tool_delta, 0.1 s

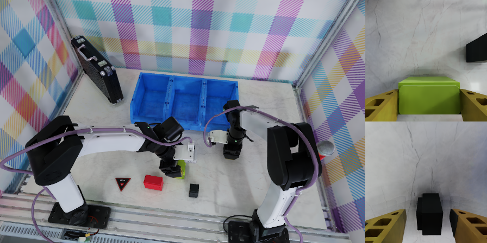R 212 803 414, 1 100 0, 17 0 99, 48. L 11 770 333, 49 87 -6, -9 -2 -100, 63. Camera 833, 2 82 57, 100 -2 0

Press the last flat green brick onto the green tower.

R500500500500500500499 L490506504498497499493
